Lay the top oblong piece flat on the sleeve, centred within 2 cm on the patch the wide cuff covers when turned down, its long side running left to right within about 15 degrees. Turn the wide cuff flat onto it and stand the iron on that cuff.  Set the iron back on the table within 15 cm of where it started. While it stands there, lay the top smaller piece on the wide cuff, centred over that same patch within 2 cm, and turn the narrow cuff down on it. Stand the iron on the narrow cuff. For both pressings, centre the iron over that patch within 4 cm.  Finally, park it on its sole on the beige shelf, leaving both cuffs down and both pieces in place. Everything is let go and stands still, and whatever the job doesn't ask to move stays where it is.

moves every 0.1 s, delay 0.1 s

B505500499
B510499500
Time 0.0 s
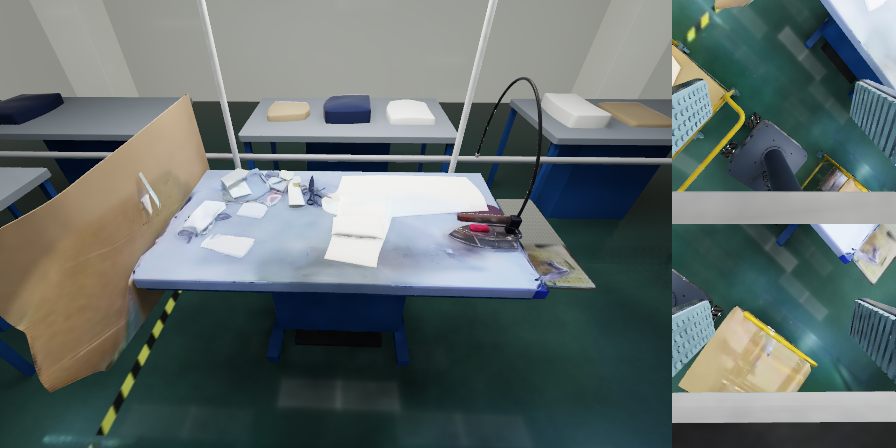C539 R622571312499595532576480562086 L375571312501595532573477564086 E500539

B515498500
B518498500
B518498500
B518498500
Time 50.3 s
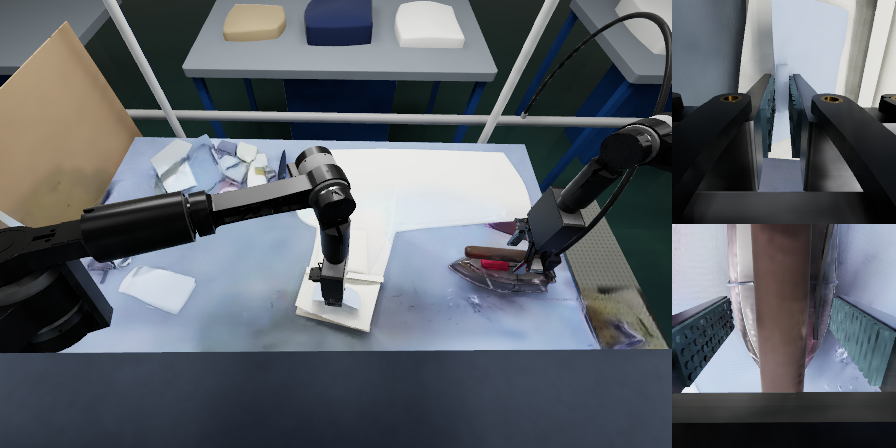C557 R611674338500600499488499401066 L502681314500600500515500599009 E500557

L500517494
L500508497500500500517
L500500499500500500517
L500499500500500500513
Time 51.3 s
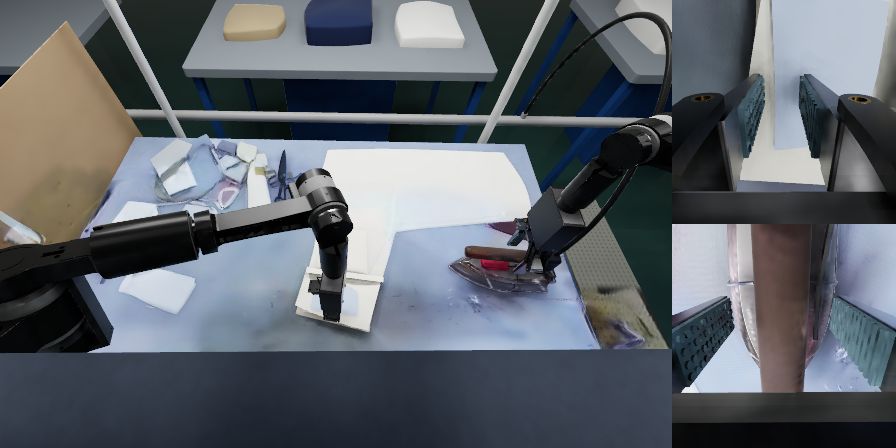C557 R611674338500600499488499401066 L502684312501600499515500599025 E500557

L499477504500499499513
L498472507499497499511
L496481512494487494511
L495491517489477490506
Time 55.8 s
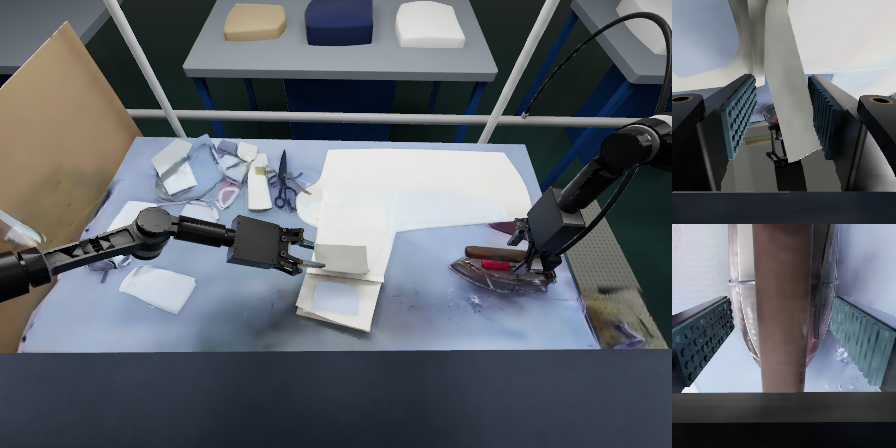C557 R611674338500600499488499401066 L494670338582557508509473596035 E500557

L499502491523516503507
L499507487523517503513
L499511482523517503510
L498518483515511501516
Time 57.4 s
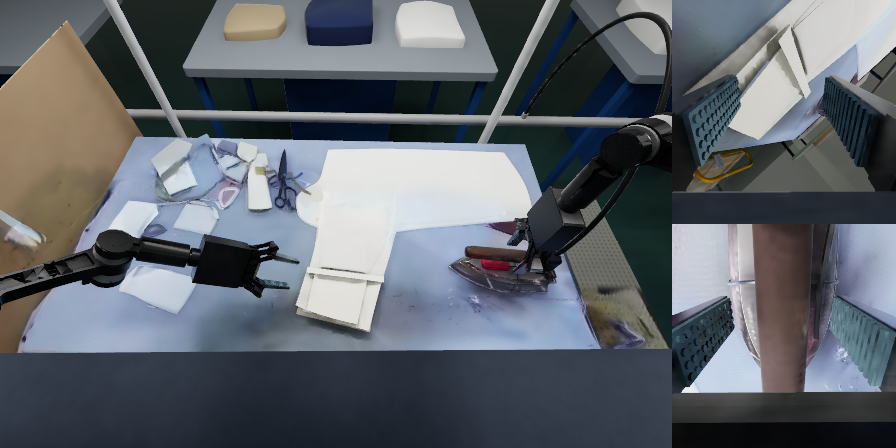C557 R611674338500600499488499401066 L478674331581557509537437568057 E500557

R500500500500500500460 L488495503498498506500
R500495500500500500462 L473491507497495513500
R500490500500500500483 L460486511495493520500
R501478500500500500488 L447482515494493526500
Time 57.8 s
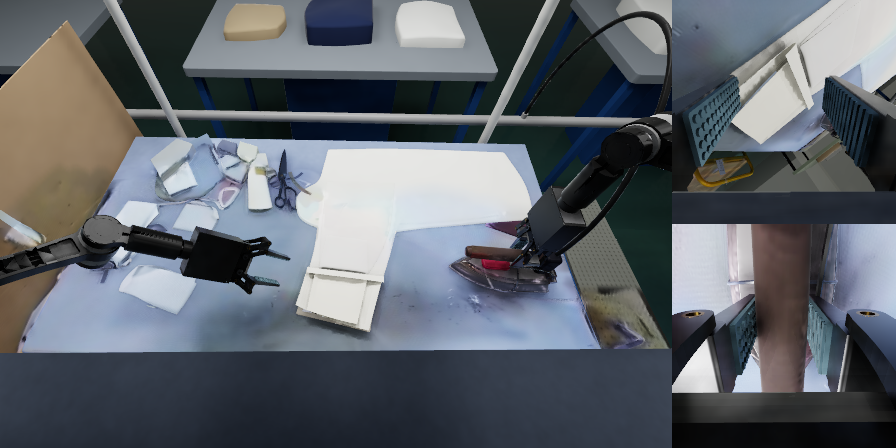C557 R611672338500600499489499401030 L467670333569572510542450576057 E500557

R500468500500500500488 L438480517494492531500
R491469500500501500488 L436475519493492532500
R483473499 L438475518492491531500
R468484496499499501490 L448479513493492528500
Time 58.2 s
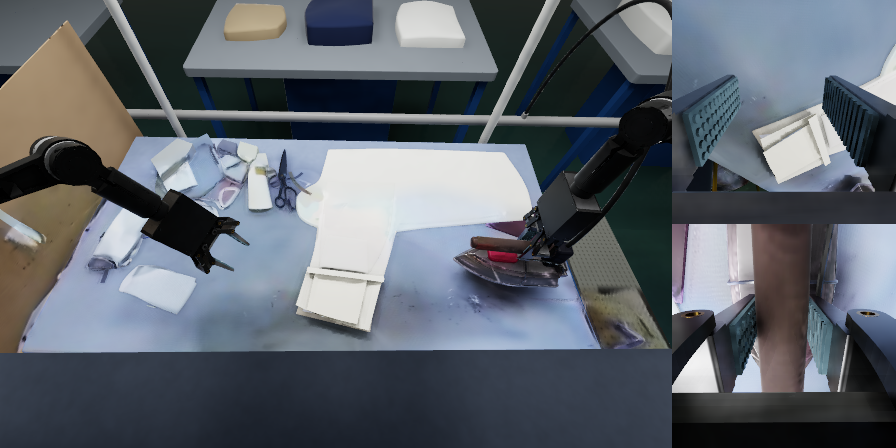C557 R608660338500600499487499401030 L440661339527596505546483587057 E500557

R456494495498499501490 L456482510494494523500
R445498492497499500490 L473487508496496515500
R438499492 L484492505498498509500
R435499491498499501490 L493496503499499504500
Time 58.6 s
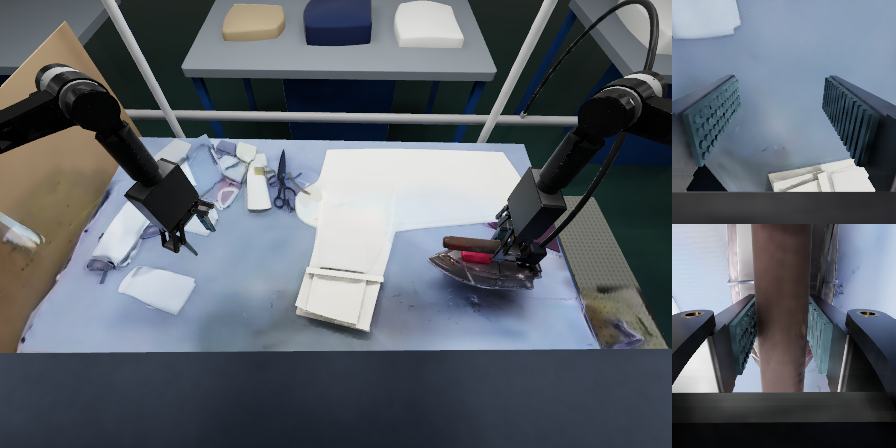C557 R586658335500600496487496401030 L426655343502600500542499591057 E500557

R433499490497499501490
R434500491497499500490
R434500490497498500490
R434499490497498501490
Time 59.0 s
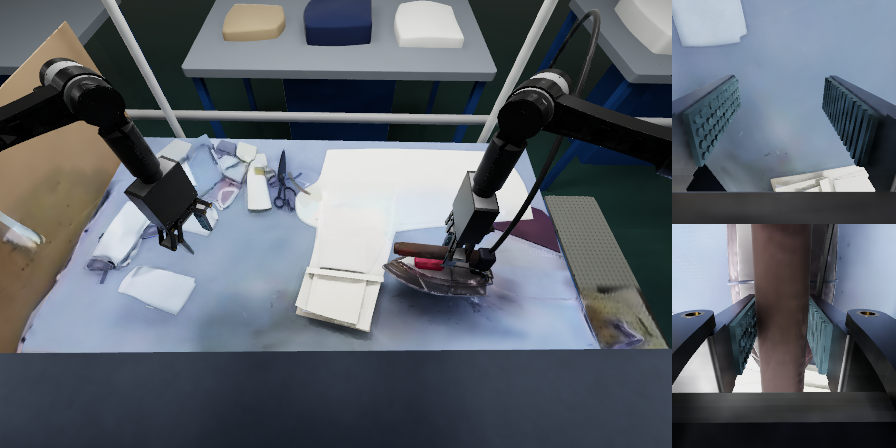C557 R558658331499600491487491401030 L426655343501600500542500591057 E500557

R434499490497499501490
R434499489
R433499488497499500490
R438499490497499500490
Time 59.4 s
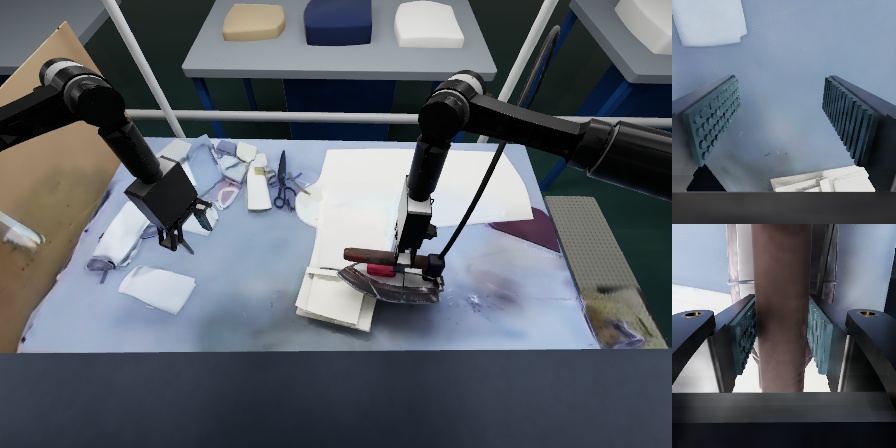C557 R530658327498599487488487402030 L426655343501600500542500591057 E500557

R440499490498499501490
R453502491498499501490
R463504492
R479515495
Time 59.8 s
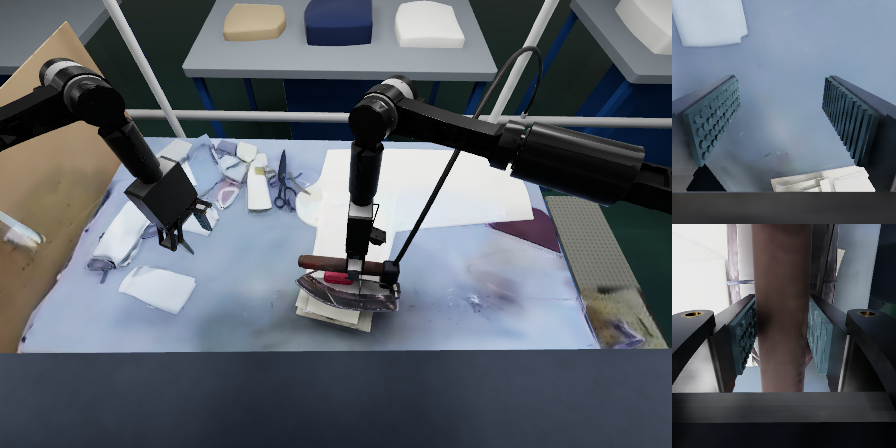C557 R509659325498599485488485402030 L426655343501600500542500591057 E500557

R491524498
R497523497
R499519499
R499514499
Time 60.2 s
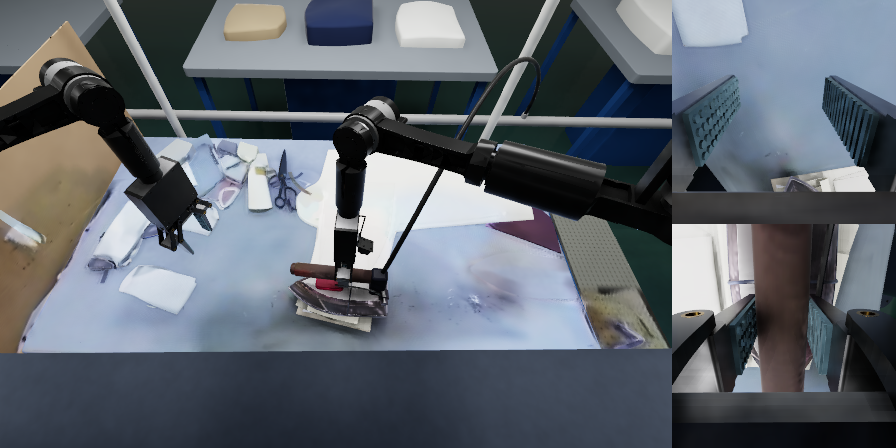C557 R507668324498599485488485402030 L426655343501600500542500591057 E500557

R499510499
R500505499499500500517
R500501500499500500517
R499500499500500500515
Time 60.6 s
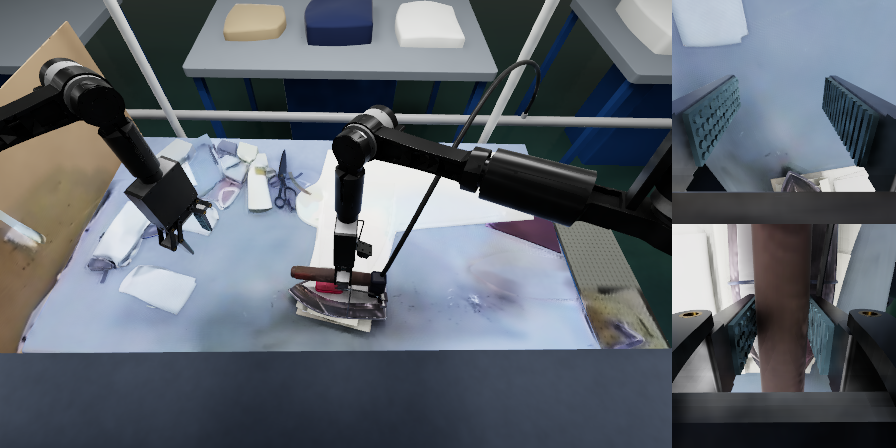C557 R507670324498599484488484402042 L426655343501600500542500591057 E500557

R500499500500500500505
hold
hold
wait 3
R500500500500500500472
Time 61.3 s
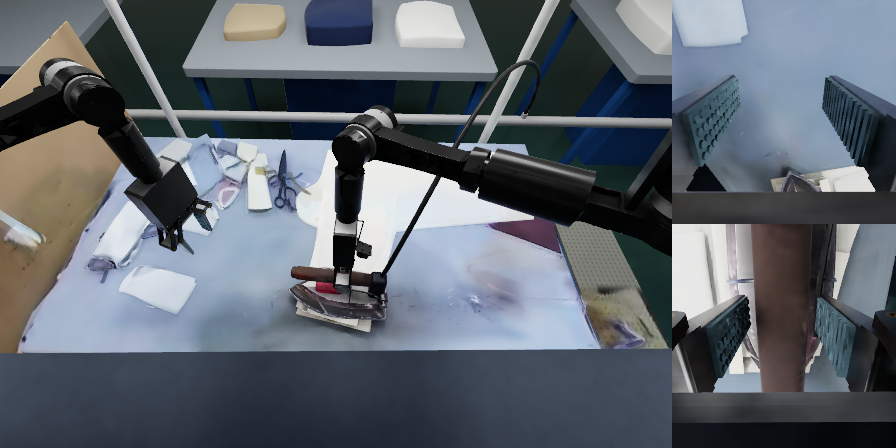C557 R507670324498599484489484402045 L426655343501600500542500591057 E500557

R500500500500500500472
R500500500500500500481
R500500500500500500488
R500500500500500500488
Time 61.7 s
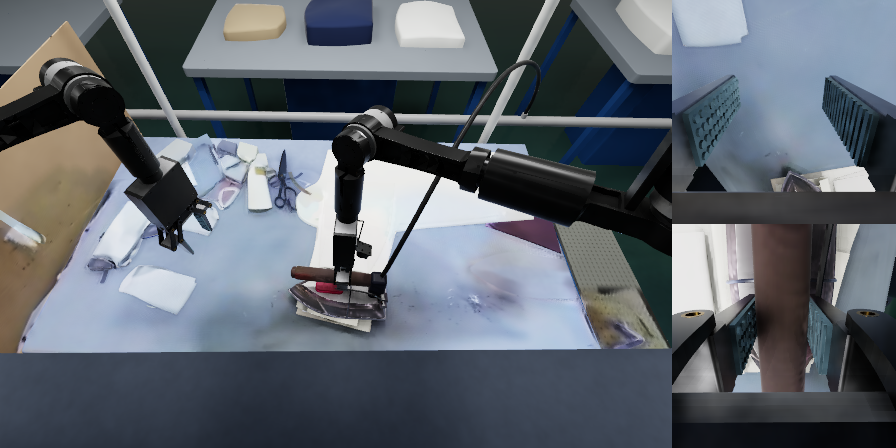C557 R507670324498599484489484402030 L426655343501600500542500591057 E500557

R500500500500500500488
R500495500
R500490500
R500479500
R501470500
R511474501501498500490
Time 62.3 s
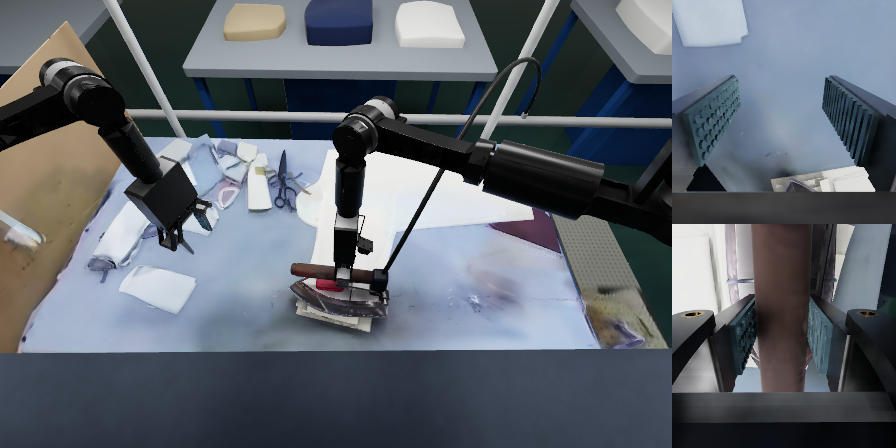C557 R507663324498599484489484402030 L426655343501600500542500591057 E500557

R520481502501496500490
R534490504502494500490
R545496505503492500490
R556498506503491500490
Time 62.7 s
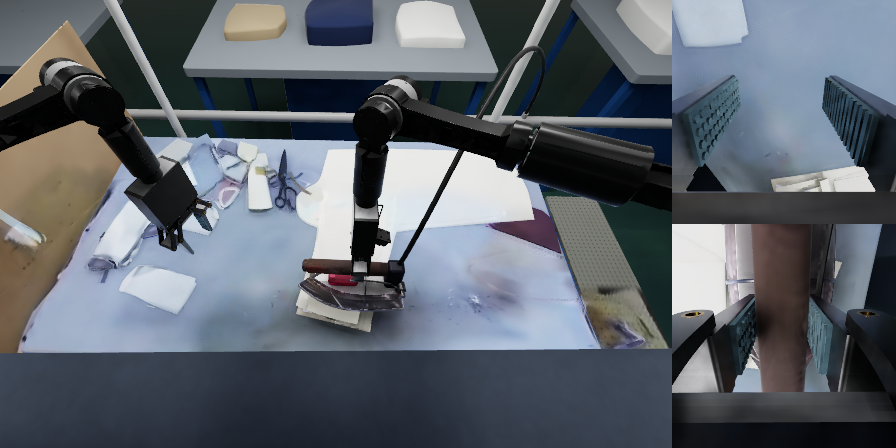C557 R520658324499599487498487401030 L426655343501600500542500591057 E500557

R564499507503490500490
R567499508504490500490
R567499507504490501490
R567499507504490501490
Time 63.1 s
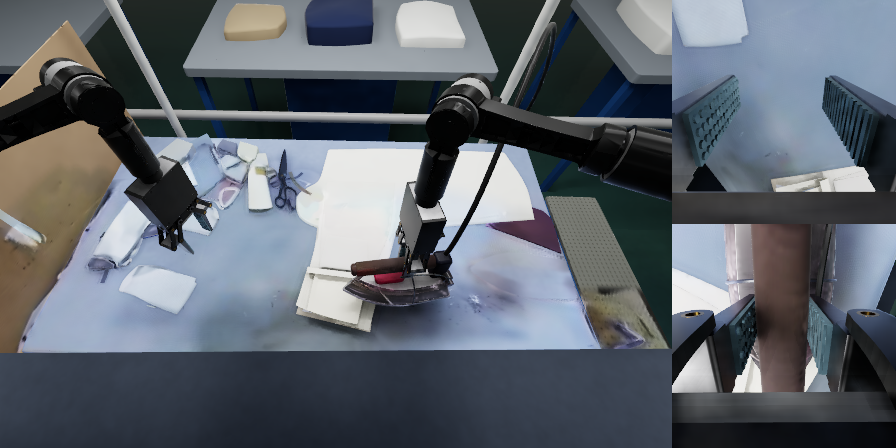C557 R547657326500600492517492402030 L426655343501600500542500591057 E500557

R568499507504491500490
R567499507504491500490
R566499506504490500490
R567499506503488500490
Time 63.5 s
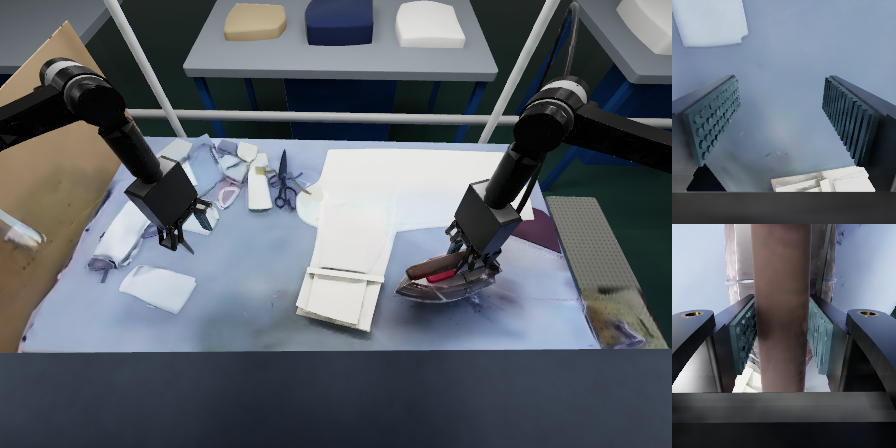C557 R575657328500600498534498406030 L426655343501600500542500591057 E500557

R567499506502486500490
R566499505501483500490
R565499504500481500490
R565500504500481500490
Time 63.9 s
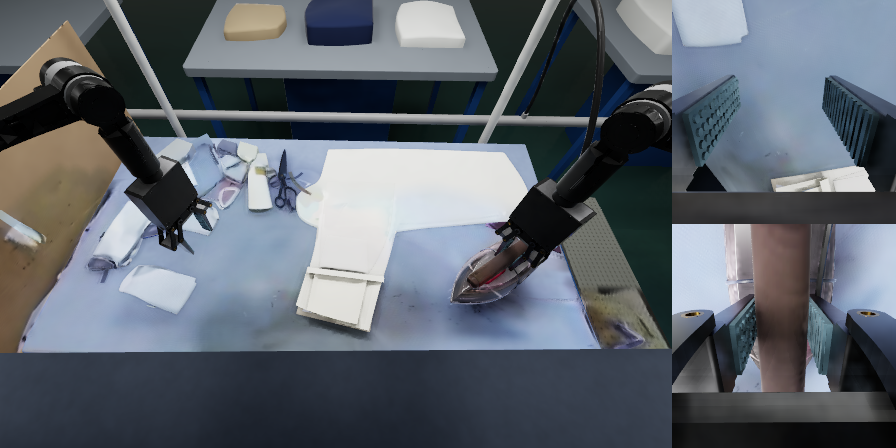C557 R603657330500600500560499420030 L426655343501600500542500591057 E500557

R565500504500480500490
R565500504500480500490
R565500504500481500490
R564500504500481500490
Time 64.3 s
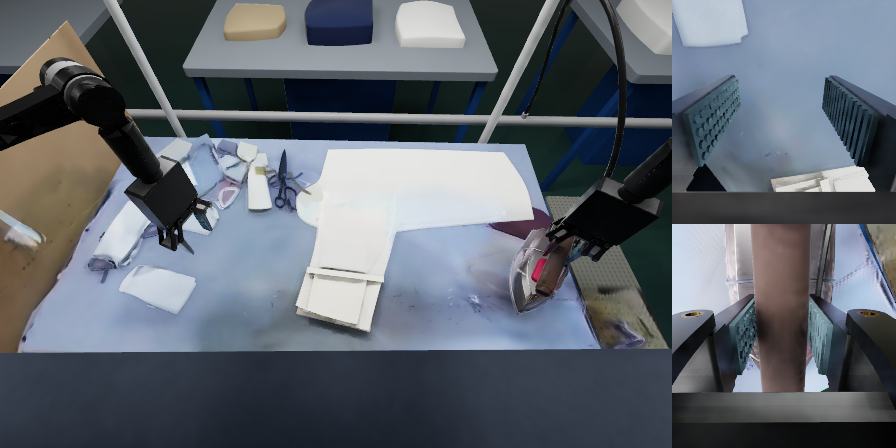C557 R631657332501600500583499444030 L426655343501600500542500591057 E500557

R563500503500480500490
R563500503500480500490
R564500504500481500490
R556500504500483500490
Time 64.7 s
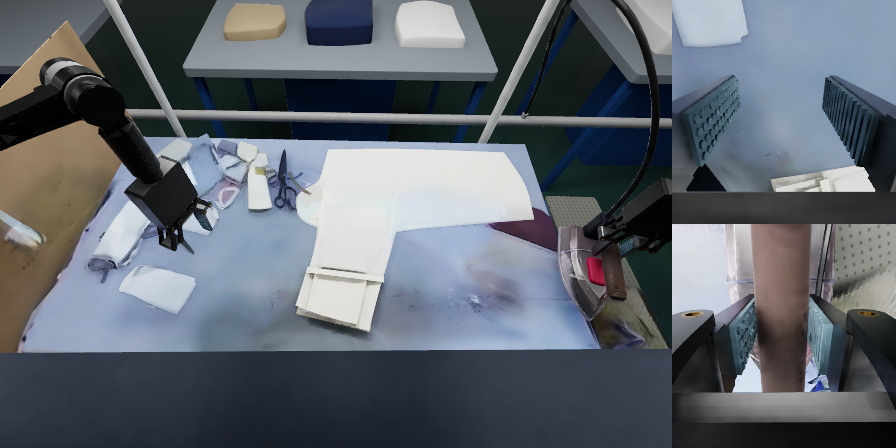C557 R659657333501600500597499474030 L426655344501600500542500591057 E500557

R548500503500485500490
R537505502500488500490
R525510502500491500490
R514519501500495500490
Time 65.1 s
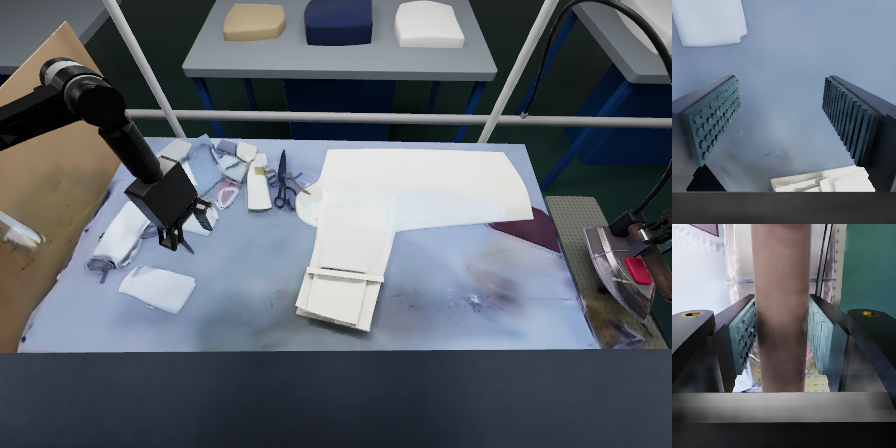C557 R676660333501600499600499493030 L426655344501600500542500591057 E500557

R505527501
R501525500
R500519500
R500514500
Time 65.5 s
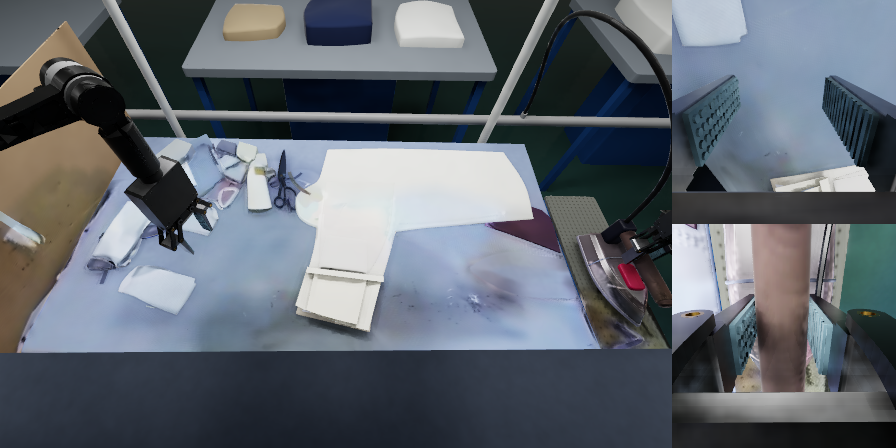C557 R677670334501600500600499495030 L426655343501600500542500591057 E500557

R500510500
R499505500500500500533
R499501500500500500533
R500499500500500500527
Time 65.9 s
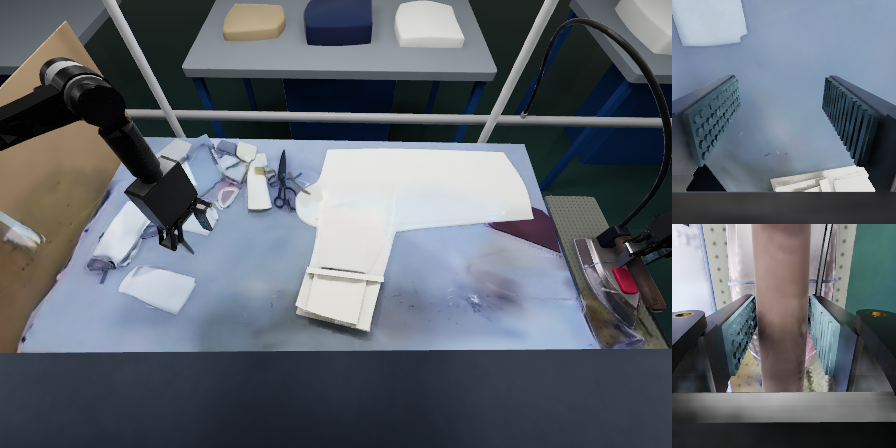C557 R677672334501600500600499494054 L426655343501600500542500591057 E500557

R500499500500500500508
hold
hold
hold
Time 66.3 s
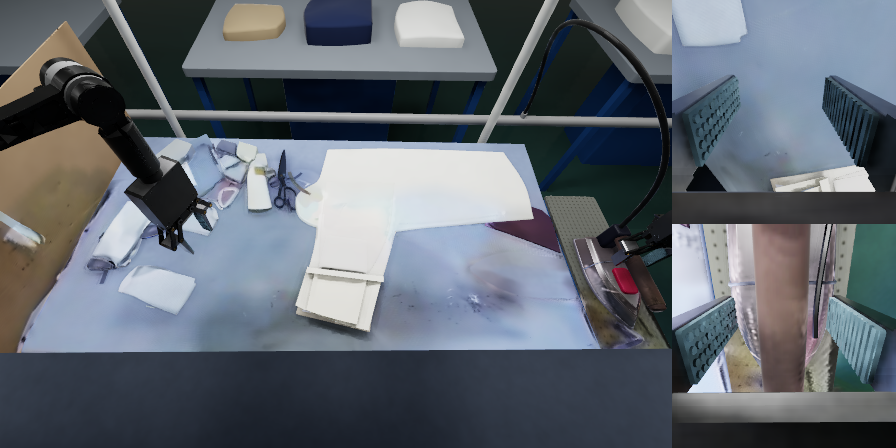C557 R677672334501600500600499494061 L426655343501600500542500591057 E500557

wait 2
R500493500
R500486500
R500470499501501501500
R499456497
R492449487
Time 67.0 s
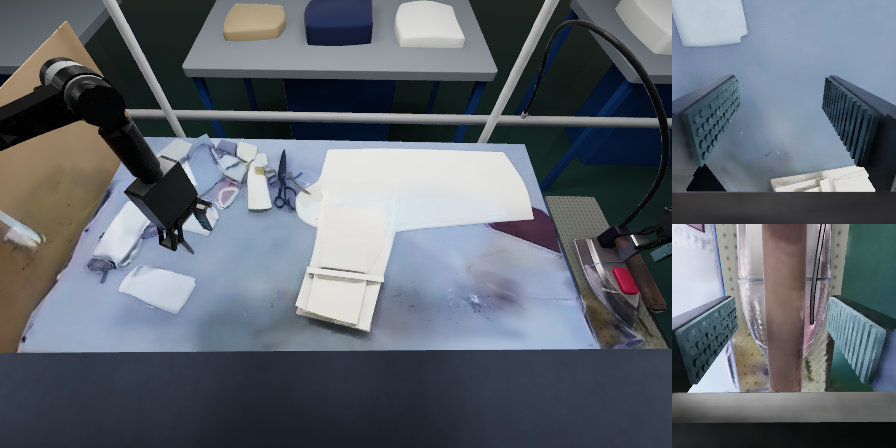C557 R677660333500600500600500494061 L426655343501600500542500591057 E500557

R483446479
R483450477
R485457479
R489472485
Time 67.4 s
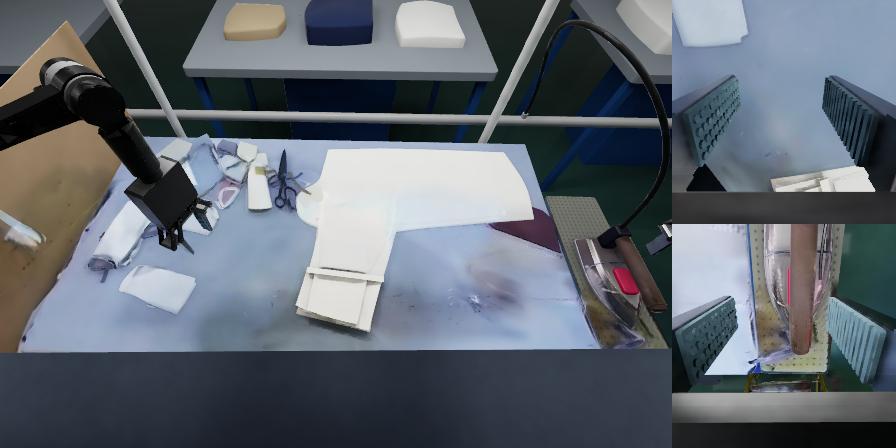C557 R669639324500600500600500494061 L426655344501600500542500591057 E500557

R494484491
R498492497
R499498500
hold
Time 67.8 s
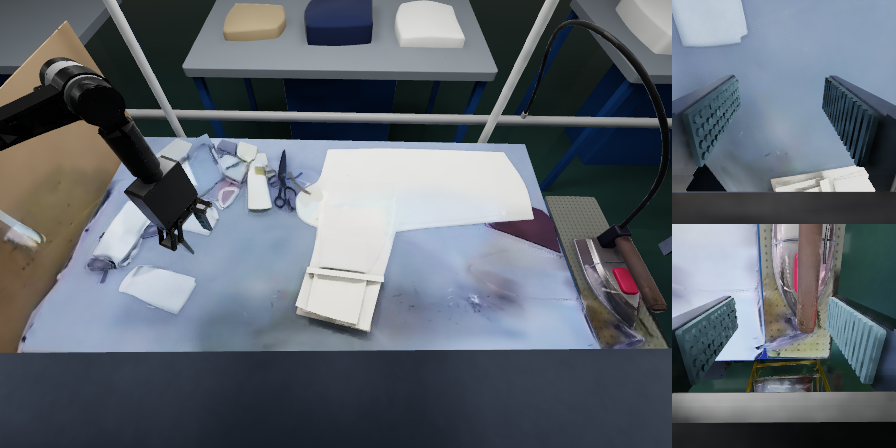C557 R668635322500600501600500494061 L426655343501600500542500591057 E500557

hold
hold
hold
hold
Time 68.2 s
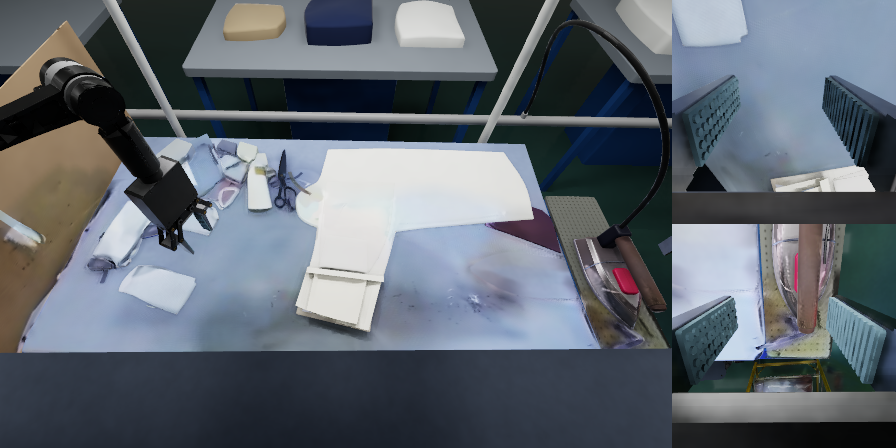C557 R668635322500600501600500494061 L426655344501600500542500591057 E500557

hold
hold
hold
hold
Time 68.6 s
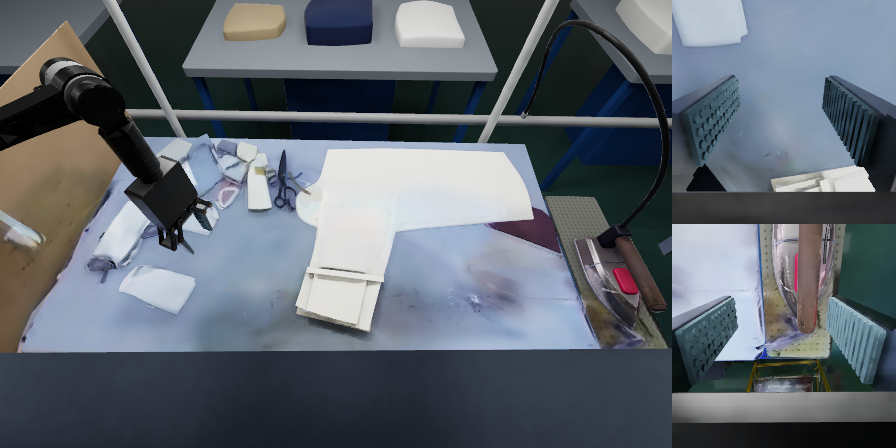C557 R668635322500600501600500494061 L426655344501600500542500591057 E500557

hold
hold
hold
hold
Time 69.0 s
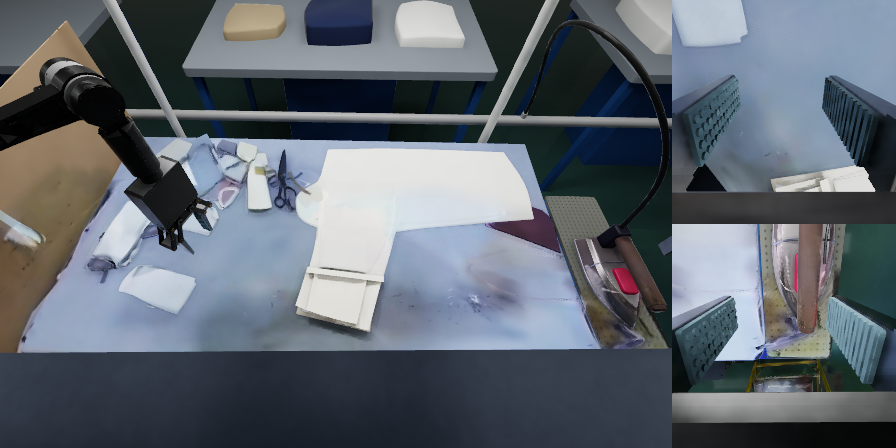C557 R668635322500600501600500494061 L426655344501600500542500591057 E500557

done
